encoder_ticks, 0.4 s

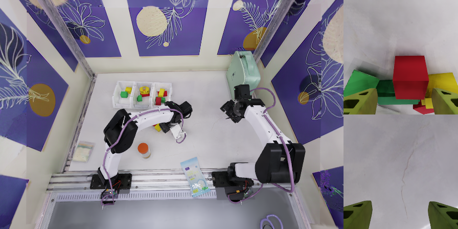R joints -1 78 57 -45 0 45, 317 -314 124, 41 -1 -91, -66 -69 -29, 50. L joints -53 120 91 -59 -18 92, 291 14 47, 26 16 -95, -59 81 -3, 48. Camera -112 -8 853, 51 0 -86, -2 -100 -1
2034,2931,2700,1538,2045,2563,50,1450,3412,3088,1378,1845,3096,48

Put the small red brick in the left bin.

2034,2931,2700,1538,2045,2563,50,1448,3441,3076,1391,1823,3087,48
